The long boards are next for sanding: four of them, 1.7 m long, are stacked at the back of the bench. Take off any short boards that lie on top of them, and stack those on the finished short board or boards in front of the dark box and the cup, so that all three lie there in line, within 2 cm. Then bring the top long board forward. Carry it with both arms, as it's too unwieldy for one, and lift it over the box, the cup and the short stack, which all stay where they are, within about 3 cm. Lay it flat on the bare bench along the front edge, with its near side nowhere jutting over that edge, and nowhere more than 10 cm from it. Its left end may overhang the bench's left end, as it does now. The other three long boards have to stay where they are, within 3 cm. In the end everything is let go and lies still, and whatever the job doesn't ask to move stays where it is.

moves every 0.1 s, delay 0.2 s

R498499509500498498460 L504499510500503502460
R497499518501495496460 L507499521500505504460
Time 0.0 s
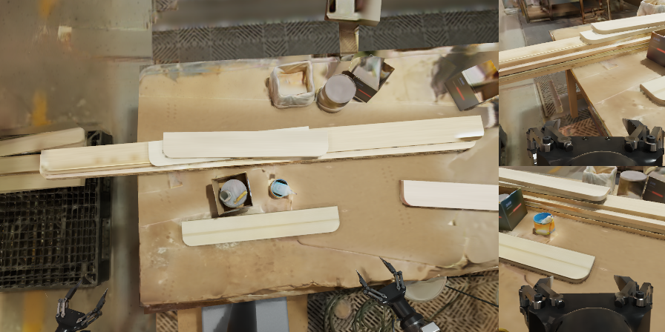C582 R596731197465559573590499543088e601701056 L373731183523558578595502470089e387697041

R495498531501492494460e532475529 L512498536500509506460e463478527
R495498540501491492460e538468539 L516498545500512508460e455471537
R493500545500489490460 L519499552499514510460
R494499548501488490467 L519498556500514511465
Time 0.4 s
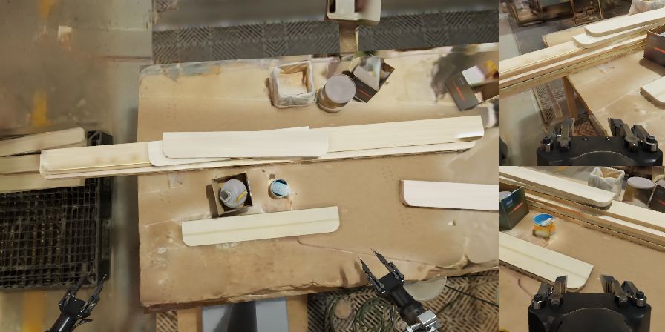C582 R594730206463561571586493551041e609697064 L377730194526560576592509461041e378693050

R494497551501488490483 L520496559500515511481
R494499551501488490500 L520496559500515510500e464480569
R493498550501488490500e519479562 L519495559501514510500e471481571
R495499550500488490500e513480563 L518497559501514511500
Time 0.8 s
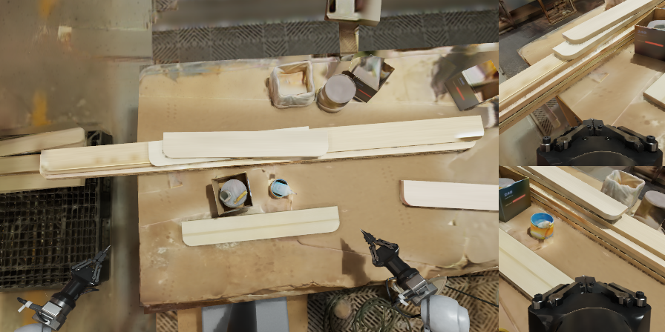C582 R591729227461565565573479565000e623688087 L385730217532564569579522443000e360685074

R495499551501488489500 L518497559500514511500
R496498551501489490500 L518497559500514510500
R495500550501489490500 L518498559500514510500
R496501551502489490500 L517500558500514510500
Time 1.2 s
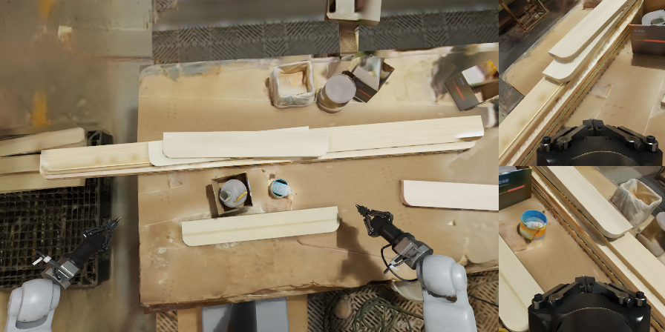C582 R587728247460571558556468577000e628681113 L394729240536569563562533429000e352679103

R496504548501489491500 L516500557501513510500
R497506547500490491500 L514503556501512510500
R498508546500490491500 L515506554500512509500
R498509545501490491500 L514507553500512509500
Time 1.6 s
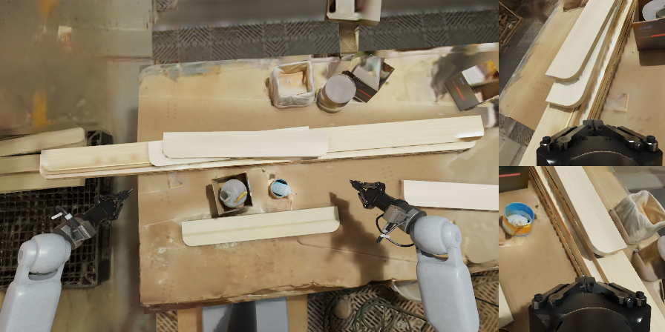C582 R583728268460575553536460584000e625677138 L402729263537574556540542418000e355676132

R500512544501491491500 L513509551500511509500
R499513543501491491500 L512511551500510509500
R499514541500492491500 L512513548500510509500
R500514539500493492500 L510514545499510508500
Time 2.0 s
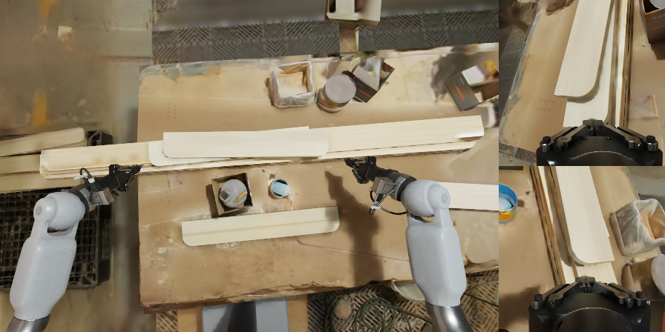C582 R581731286462579548516455588000e616674159 L410732284537579550518546413000e366673157

R501511531500495494500 L506512536499507506500
R504510523500496495500 L502509528500504505500
R505506512500498497500 L498506514500501503500
R505503503 L498503504
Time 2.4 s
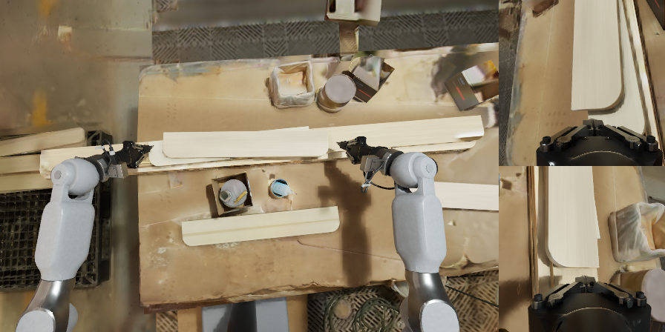C582 R578736300465582545501453588000e604673176 L415736300535582545501547412000e380672175

R505502499 L497502500
R502502499 L498502500
R501502499 L498502500
R501502499 L499502499
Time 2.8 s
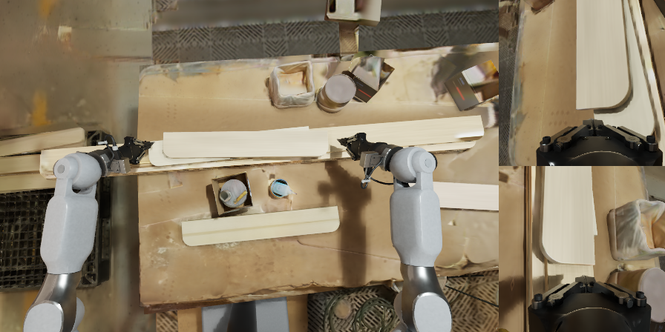C582 R579736302466583544500453588000e601673179 L415736302534583545500547412000e384673178

hold
hold
hold
hold
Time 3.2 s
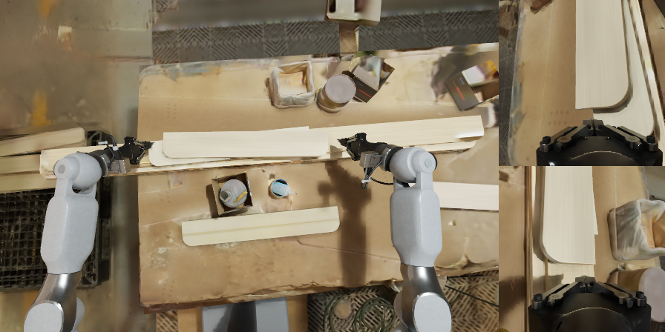C582 R579737302466583544500453588000e601673179 L415737302534583544500547412000e384673178

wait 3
R498509498 L503509500
R496517497 L505518499
R492523496500501500500 L509524498499501500500
R488521496 L511523498
R483513497 L516514499
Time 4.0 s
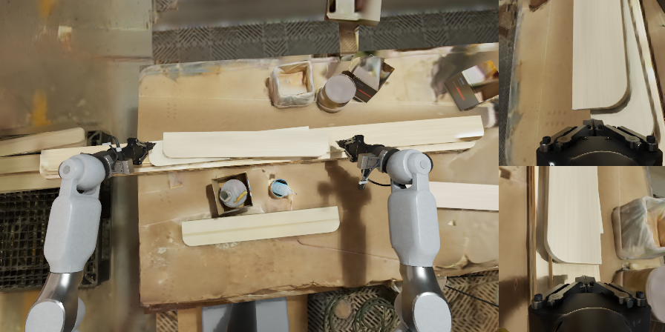C582 R579741301466583544500453588000e602674178 L416741302534583545500547412000e384674178

R481505499 L520506499
R480499501 L522500500
R480498501 L523499500
R474497500 L529498499501503499500
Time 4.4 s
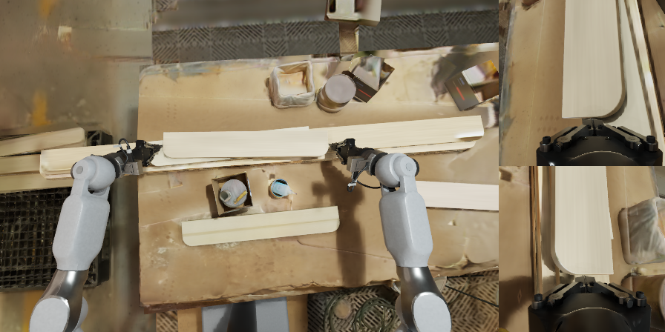C582 R574746300468583545502453588000e603676177 L420746302533583544501547412000e384676178

R468497500501497502500 L535497499501504499500
R468497500501496502500 L534497498500505498500
R469496499500495502500 L534497497500506497500
R469496499500495503500 L533497497500506497500
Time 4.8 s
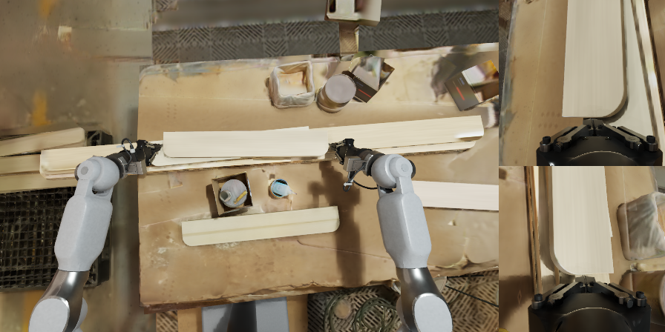C582 R574747301471584546504453588000e604676176 L420747303530584546503547412000e384676178

R469496499500494503500 L533497497500506497500
R469496499500494503500 L533497497500506497500
R469496499500495503500 L533497497500506497500
R469496499501495503500 L534497497500506497500
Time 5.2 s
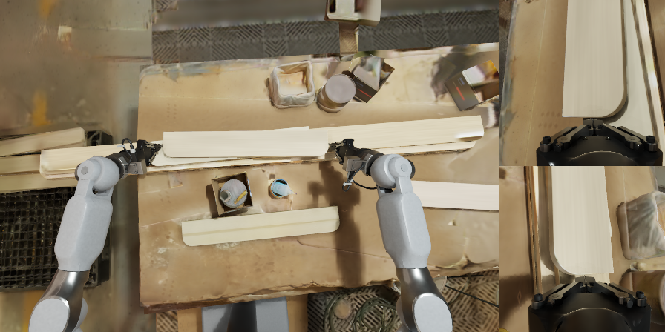C582 R574747301471584546504453588000e604676176 L420747303530584546503547412000e384676178

R469496499501495503500 L534497497500506497500
R469496499500494503500 L533497497500506497500
R469496499500494503500 L533497497500506497500
R469496499500494503500 L534497497500506497500
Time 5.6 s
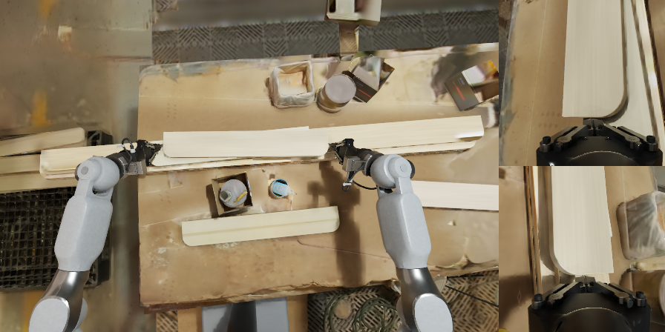C582 R574747301471584546504453588000e604676176 L420747303530584546503547412000e384676178

R470488496500495503500 L533489494500506497500
R471481493500495503500 L532482491500506497500
R472469491501494503500 L531470488500506497500
R473460492502494504500 L530462488501506497500
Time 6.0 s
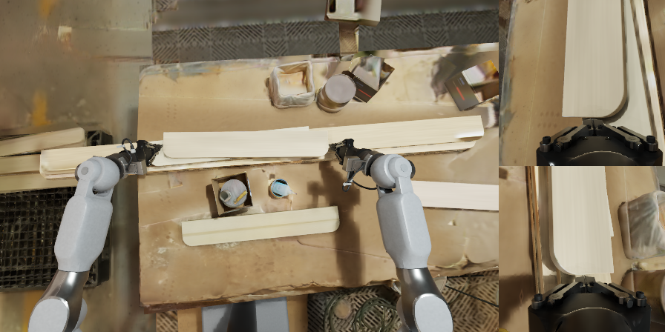C582 R574746300472585545504454589000e604675176 L420746302529584545503547412000e384675178

R474463494503495504500 L530464490501506497500
R475468495503496503500 L529470492501505496500
R474478497502495503500 L529479495501505496500
R473484501502495503500 L528486497501505496500
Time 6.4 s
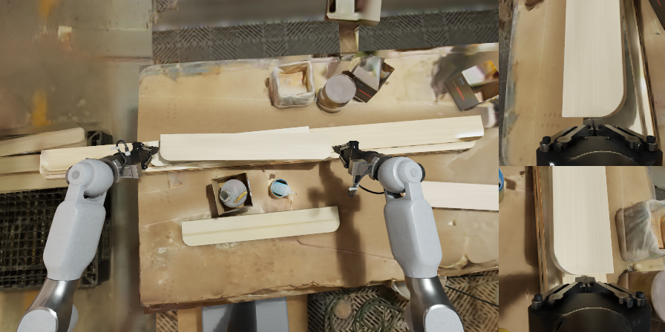C582 R575737296471585545503454589000e607672173 L420737298529585545502546411000e381671175

R474489502501495503500 L529490498501505497500
R474489502501496503500 L529490498501505497500
R474488502502496503500 L529490498501505496500
R473488502502495503500 L528490499501505496500
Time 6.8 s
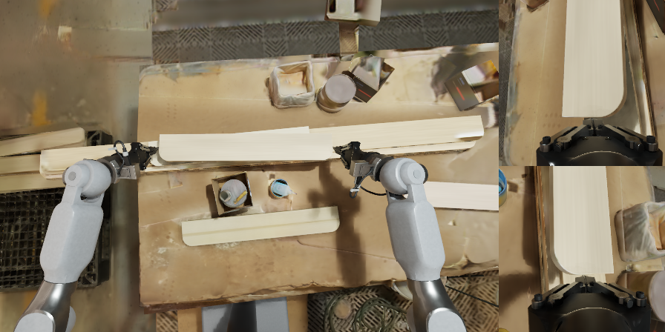C582 R575736295471585544503455589000e608671172 L420735297530584545502546411000e380670175

R474488502502495503500 L528490499501505497500
R474488502502495503500 L529490499501505497500
R474488502502495503500 L529490499501505496500
R477488493502495503500 L530490488501505496500
R479488484502495504500 L532490477501505497500
R483489472502495503500 L534489462501504497500
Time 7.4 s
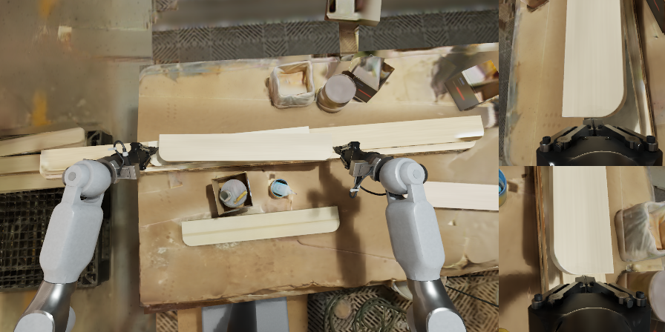C582 R574736294471585544503455589000e608671171 L420735296530584545502546411000e379670173

R484489464502494503500 L534490452501504497500
R486489457502493503500 L534492443501504497500
R488490454502494502500 L535492439501504497500
R489491452501494502500 L534492436501505498500
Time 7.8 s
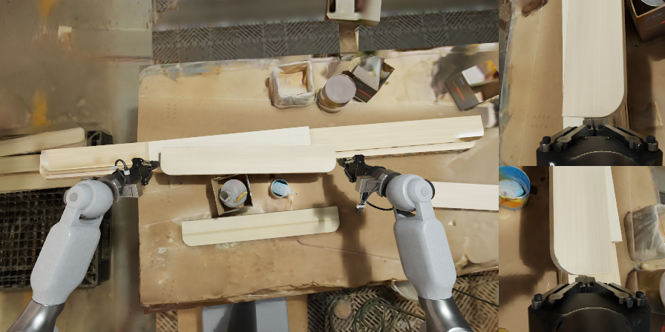C582 R577735282469584544502454589000e616672159 L423735282529584546505547412000e370670162

R489491451501493502500 L532493436501504498500
R491491451501494502500 L531493436501504498500
R491491451502494502500 L530493436500504498500
R492491452502494502500 L528493436500503498500
